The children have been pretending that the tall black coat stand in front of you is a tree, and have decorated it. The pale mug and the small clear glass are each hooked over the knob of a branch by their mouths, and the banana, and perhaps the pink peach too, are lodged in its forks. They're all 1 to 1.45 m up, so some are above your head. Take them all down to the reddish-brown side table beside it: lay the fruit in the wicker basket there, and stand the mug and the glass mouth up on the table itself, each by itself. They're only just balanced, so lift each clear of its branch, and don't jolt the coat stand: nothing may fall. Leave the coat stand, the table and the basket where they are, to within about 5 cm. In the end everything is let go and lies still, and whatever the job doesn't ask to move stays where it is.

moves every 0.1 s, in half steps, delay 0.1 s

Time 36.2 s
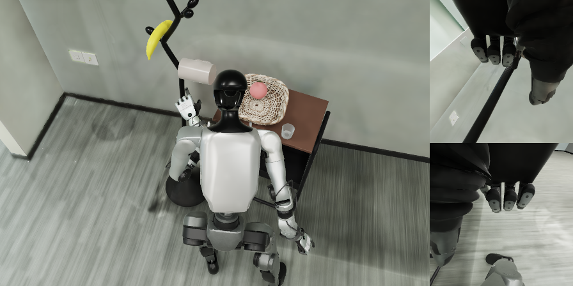C557 R587894394476591533416463540091e558816409 L475806510528522593432435536061e465825435

R440476688566424497500e503486490
R420454687572430501500e503486490
R402432679578434506500e503486490
R389410666584440508500e505488492
R379392647585446514500e504490494
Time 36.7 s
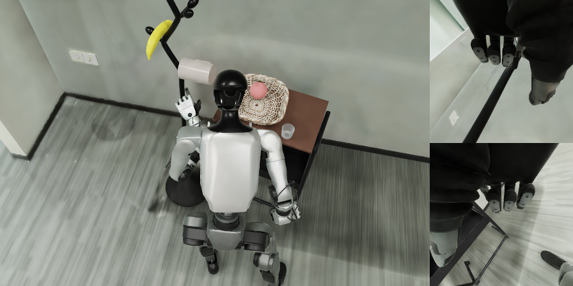C557 R569884434450566556413463467091e558812406 L475806510528522593432435536061e465825435

R376374623585452520500e504488494
R378362599582458524500e503488492
R384356576580462528500e502488494
R394354552574466532500e502490494
R405356533568470535500e502490494
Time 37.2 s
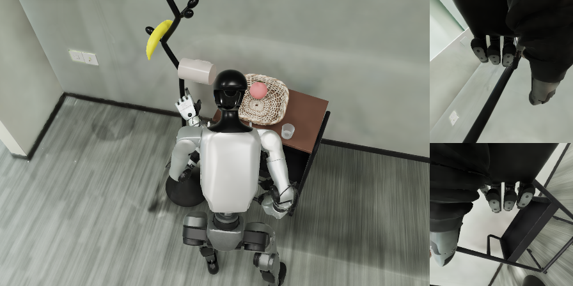C557 R547860451427526563432480429091e559810405 L475806510528522593432435536061e465825435

R420364518562472535500e502490496
R433374507556476534500e502492496
R446388500548478532500e502494498
R456404495540482529500e502494498
R468420494534486525500e502496498
